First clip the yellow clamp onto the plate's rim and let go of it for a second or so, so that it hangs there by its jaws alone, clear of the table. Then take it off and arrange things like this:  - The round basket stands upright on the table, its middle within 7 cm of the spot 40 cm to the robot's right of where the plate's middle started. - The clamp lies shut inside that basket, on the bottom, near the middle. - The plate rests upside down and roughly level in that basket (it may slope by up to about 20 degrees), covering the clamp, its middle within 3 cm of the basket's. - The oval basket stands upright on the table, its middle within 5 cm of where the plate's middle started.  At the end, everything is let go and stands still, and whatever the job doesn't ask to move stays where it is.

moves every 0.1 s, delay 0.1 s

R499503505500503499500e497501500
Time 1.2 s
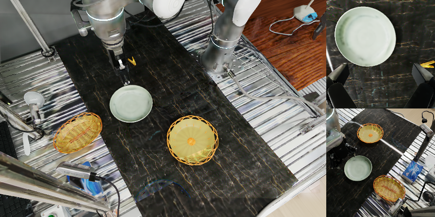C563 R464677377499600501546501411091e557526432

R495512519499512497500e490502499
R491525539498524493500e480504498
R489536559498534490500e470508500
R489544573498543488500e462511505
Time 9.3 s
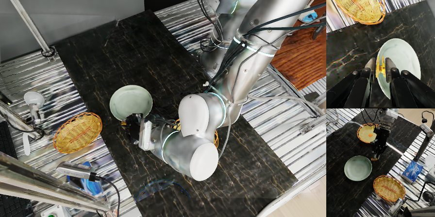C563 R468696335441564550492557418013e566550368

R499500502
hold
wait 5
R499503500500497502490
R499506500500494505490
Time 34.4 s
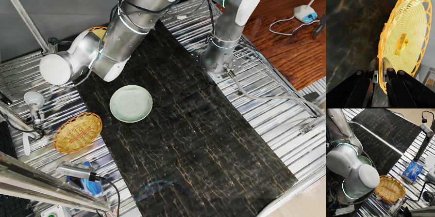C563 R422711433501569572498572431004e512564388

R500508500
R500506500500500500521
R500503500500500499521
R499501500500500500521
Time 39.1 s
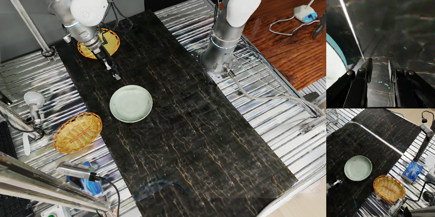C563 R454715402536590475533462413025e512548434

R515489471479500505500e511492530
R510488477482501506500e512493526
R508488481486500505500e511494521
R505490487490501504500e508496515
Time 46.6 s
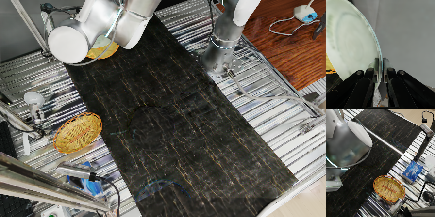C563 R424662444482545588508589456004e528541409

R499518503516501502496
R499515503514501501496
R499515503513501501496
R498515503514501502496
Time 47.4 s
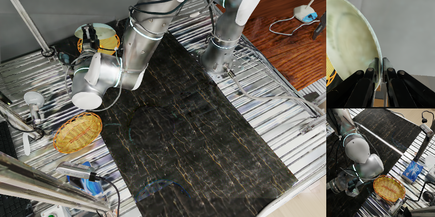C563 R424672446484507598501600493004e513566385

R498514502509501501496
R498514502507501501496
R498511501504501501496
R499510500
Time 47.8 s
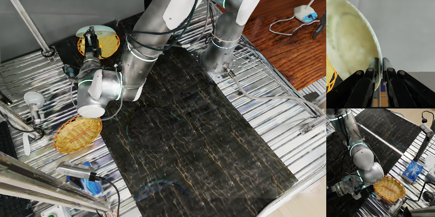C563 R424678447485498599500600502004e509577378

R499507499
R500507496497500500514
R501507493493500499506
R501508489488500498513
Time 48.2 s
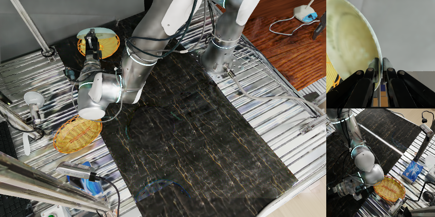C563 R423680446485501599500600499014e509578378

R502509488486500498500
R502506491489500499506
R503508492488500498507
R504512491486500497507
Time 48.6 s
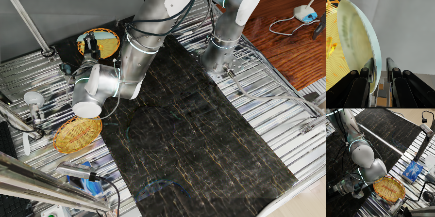C563 R424684441485518597502598482017e510570384

R503507493489500498506
R503507494490500499507
R504512493489500498506
R503510495491501498506
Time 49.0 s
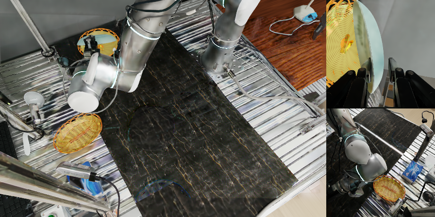C563 R424688438485533593505594467030e512563390

R502509495492501499507
R502513494493500499507
R502513493493500499507
R503514494495500499507
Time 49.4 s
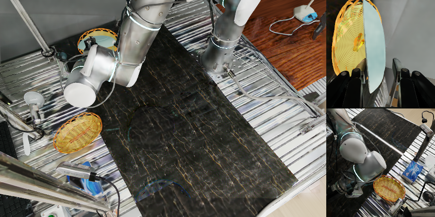C563 R425693436486543589506590458037e512560393

R502514494496500499507
R502515494496500499506
R503516494496500499505
R502515494497500499505
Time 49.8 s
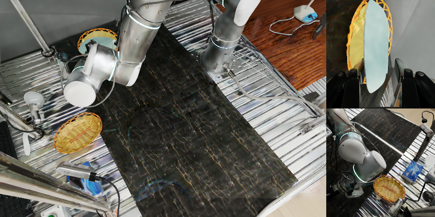C563 R425698434487547587506588453043e511560394

R502516494497500499505
R502512492495500499505
R502506490493500499505
R502502490489500499510
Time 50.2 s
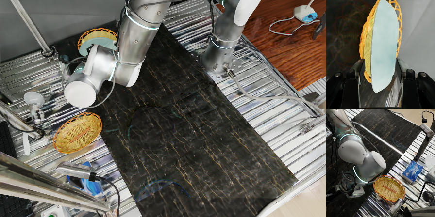C563 R425702430487555583508584446053e512558398

R502502491486500498506
R503502495485501498510
R503504497485501498505
R503507499486501498505
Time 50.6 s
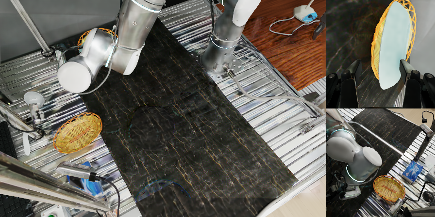C563 R425704427489569572510572432063e513553405

R503509502487501498500
R503508506493500499500
R503507509
R503508507
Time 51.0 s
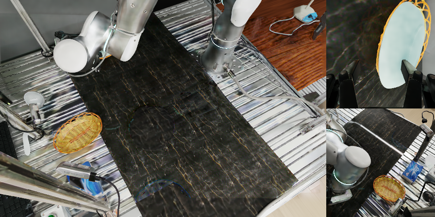C563 R426707428490576564511564424063e514549412

R501508507
R501507509
R501506508
R501505506
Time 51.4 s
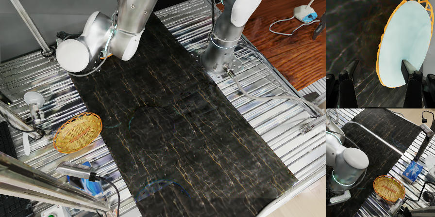C563 R425709430490576564511564424063e514550412

R501504505
R501498500
R502493496499501499500
R501493495
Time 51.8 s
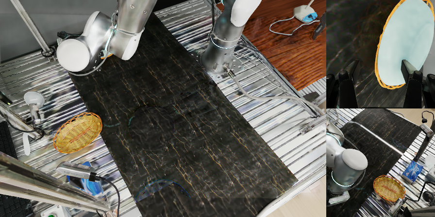C563 R427708431491576564511564424063e514550413

R498491490
R500489490498500500500
R500492492
R499490491
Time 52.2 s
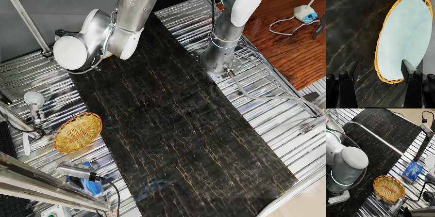C563 R426705428491578562511563423063e515548413

R501489492
R500492493
R499491490498499501500
R501490491
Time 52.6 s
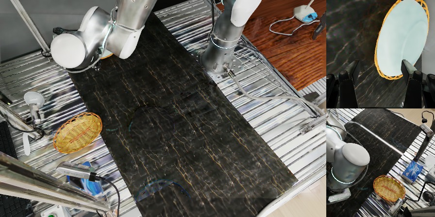C563 R426702426491578562511563423063e517547414

R501492493
R501497496
R501499498
hold
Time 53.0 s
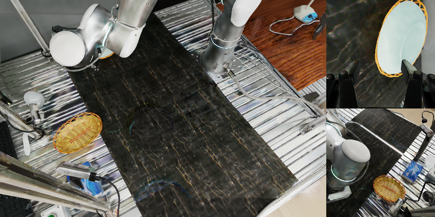C563 R427700424490579561511562422063e518546414

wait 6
R501502499499500499500e499501501
R504506495496501497500e497501502
R506512490493502494500e495503504
R507516483489502493500e493504505
R508520475485503492500e491505506
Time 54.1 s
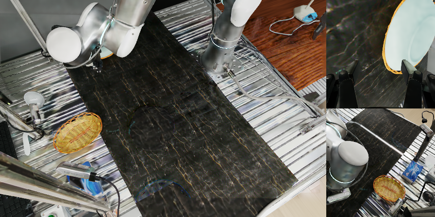C563 R431704421498584554515553417063e517546415

R508521467482503491500e490506508
R505521459479502491500e488508510
R502518450476502492500e488508511
R499514444474502493500e488508512
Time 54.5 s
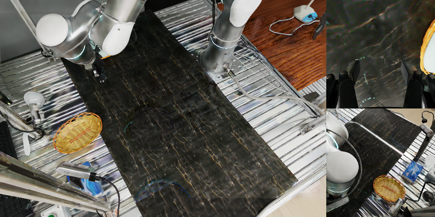C563 R436713405513595527519524405063e514548419

R493508440473502495500e487509513
R487502437472502497500e487509514
R481495436472502499500e488509514
R476489439473503501500e489508514
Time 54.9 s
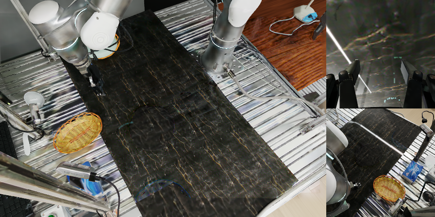C563 R435715380520597488518485403063e509551424

R472484443475503503500e491508513
R471481450477503505500e492507513
R472479458480503505500e493506512
R476481468484503504500e494505510
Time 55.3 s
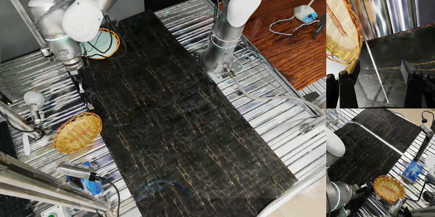C563 R427709359515589457517455413063e506554428

R478484477489503504500e495504507
R484490487493502503500e497503505
R493496494497501501500e498502502
R496500500
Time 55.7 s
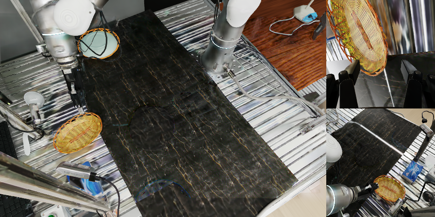C563 R422704352511584447517446418063e505555430

R498501501
R498500501
R498501501
R498501501
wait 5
R500506500500500500476
R501512500500501500476
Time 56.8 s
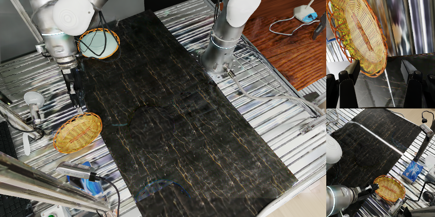C563 R421705352511584447517446418063e504556430

R502512500500501500477
R504512497500500499493
R503512495
R502512494
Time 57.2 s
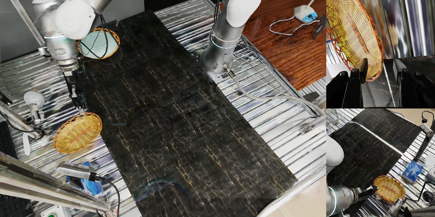C563 R421709352511584447516446417040e503557430

R502510494
R502509494
R502508494
R501506495
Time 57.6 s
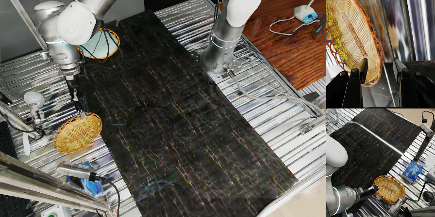C563 R422713350511584447516446417040e501559428

R501505495
R500505495
R501504496
R501502498500500501460
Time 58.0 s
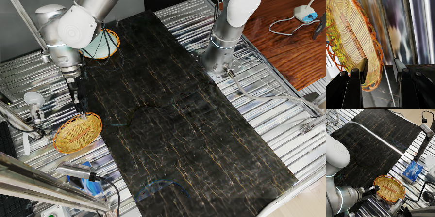C563 R422715349511584447516446417040e501560427

R500500499500500501460
R502500499500500500461
R502499498500500500477
R502499499500500500494
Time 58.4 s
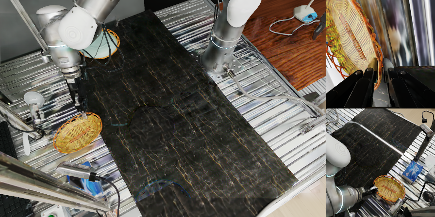C563 R422715349510584447516446417004e500560427

hold
hold
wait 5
R500495500
R500490499
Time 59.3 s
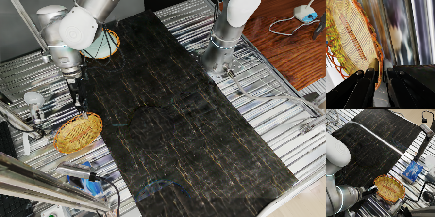C563 R422714349510584447516446417004e501560427

R500486499
R500485500
R500491500
R500496501
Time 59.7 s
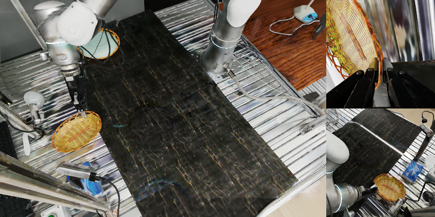C563 R422709348510584447516446417004e503558428

hold
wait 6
R509500509500498500496e503496504
R533500532501493500496e513485514
R563501560501487500496e527471526
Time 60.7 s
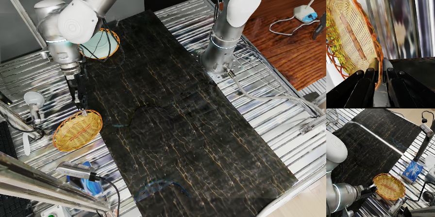C563 R426709353512584448521446418004e507554431

R590501579501485499496e540463532
R604502583501486497496e546462531
R600502571501488497496e544468525
R572501546500492497496e532479515
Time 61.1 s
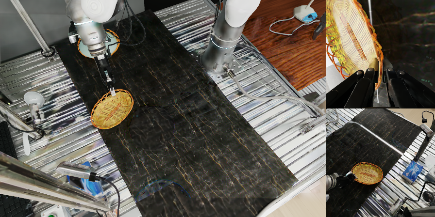C563 R460709382523585452539447425004e518543440

R537500520500497498496e515490506
R511500504
hold
hold
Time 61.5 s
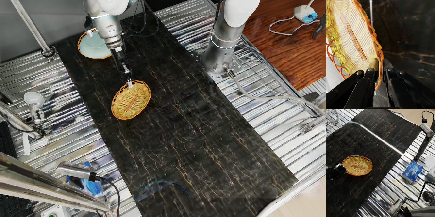C563 R469709387526584452540446426004e524540443

hold
R499506499
R499512500
R501512500
R502510499
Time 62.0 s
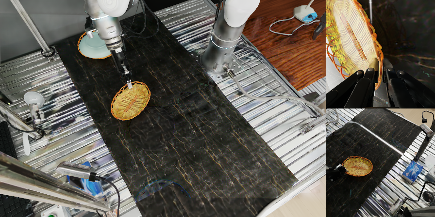C563 R469712387526584452540446426004e523541443

R500508500
R500506500500500500536
R500503500500500499536
R500501500500500500536
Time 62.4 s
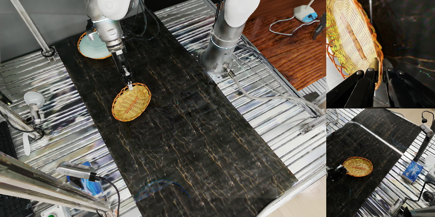C563 R469714387526584452540446426016e521542442

R499501500500500500523
R499501500500500500510
hold
hold
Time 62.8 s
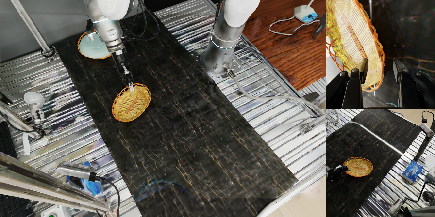C563 R469714387526584452540446426040e521542443

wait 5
R499495503
R497490507
R494489508
R492488508500501501530
R494486507500500501530
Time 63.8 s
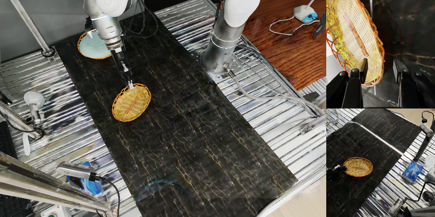C563 R469711388526584452540445426040e523540443

R495487506500500501530
R494486505501501501516
R497485503
R497486502
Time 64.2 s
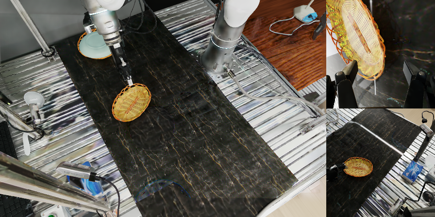C563 R467706390526584452539446426070e526539444

R498492502
R499497502
hold
hold
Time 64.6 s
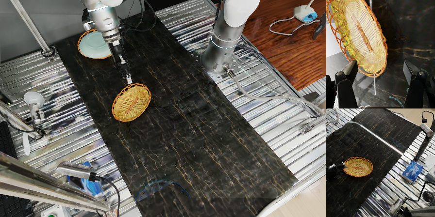C563 R467704390525584452540446426070e530536444

hold
R497484502e509495502
R495451504499500500500e530485503
R490423506e549477503
R485428508500500504500e546480502
R486460506501500504500e525490501
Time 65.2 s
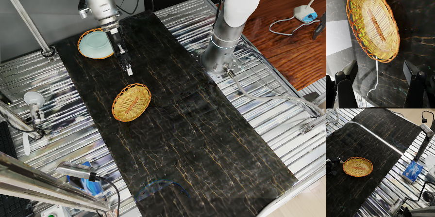C563 R467683392527584452539445426070e539532445

R494488501
hold
hold
hold
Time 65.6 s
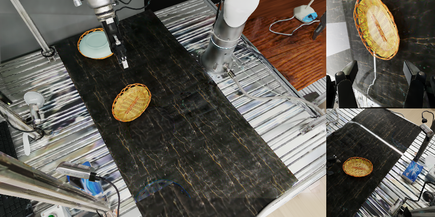C563 R465680393525584453540446426070e543530445

hold
hold
hold
hold
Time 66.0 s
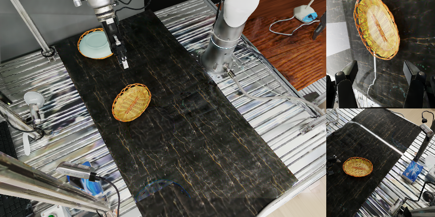C563 R466680393526584453540446426070e543530445

hold
hold
hold
hold
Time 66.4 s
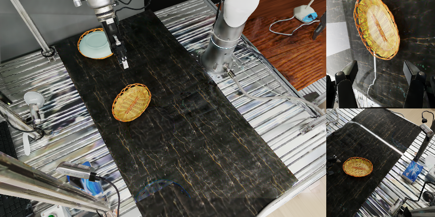C563 R466680393526584453540446426070e543530445

hold
hold
hold
hold
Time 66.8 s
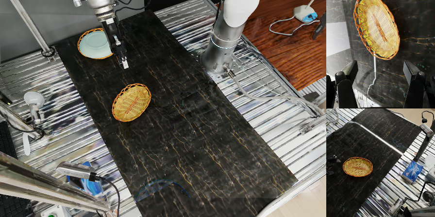C563 R466680393526584453540446426070e543530445

done
